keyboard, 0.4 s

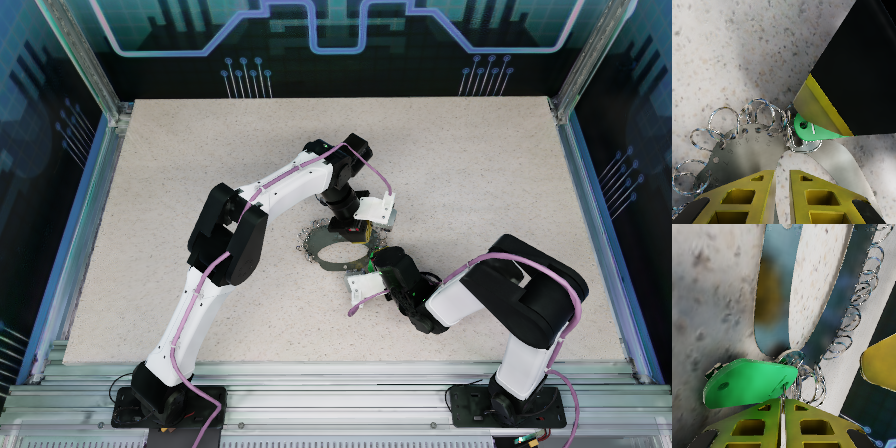R 94 934 466, -21 58 79, -31 -80 51, 3. L 54 908 500, 42 88 -21, -30 -8 -95, 9. Camera 953, -1 86 50, 100 1 0

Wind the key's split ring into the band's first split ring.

R> d4 r1 q4 j4 x3 L> d2 f1 i2 q1 j1
